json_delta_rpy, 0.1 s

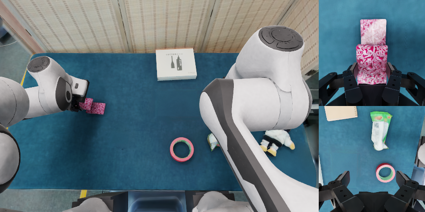R 328 -252 302, -2 0 -100, -100 -2 2, 85. L 484 316 67, 2 0 -100, -99 16 -2, 52. Camera 127 -46 882, 36 0 -93, -5 -100 -2

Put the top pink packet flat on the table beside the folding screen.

{"left": {"position": {"x": 1.4, "y": 12.6, "z": -1.9}, "grip": 0.15}}
